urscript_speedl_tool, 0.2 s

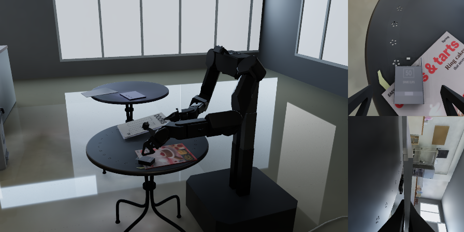R -54 719 1903, -98 16 -8, -16 -99 -6, 4. L -128 709 1453, -60 76 26, 40 1 92, 89. Camera 791, 0 34 94, 100 0 0

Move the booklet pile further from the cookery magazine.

speedl(in_tool([0.000, 0.000, 0.000, 0.00, 0.00, 0.00]), a=5) # right
rq_move(255) # right
speedl(in_tool([0.010, -0.002, -0.002, 0.00, 0.00, 0.00]), a=5) # left
rq_move(26) # left
